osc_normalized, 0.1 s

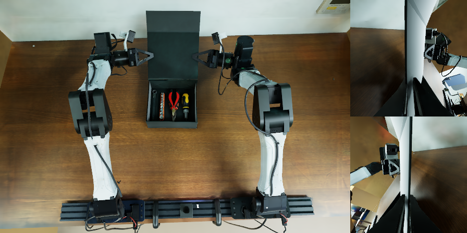R 563 -53 133, 22 97 -8, 56 -19 -80, 7. L 573 127 134, 21 -96 -18, -56 -27 78, 10. Camera 23 35 914, 35 0 -94, -3 -100 -1

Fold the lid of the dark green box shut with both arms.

[-0.028, 0.002, 0.023, -0.016, -0.105, 0.013, 0.89, -0.030, 0.003, 0.024, 0.026, -0.104, -0.020, 0.85]
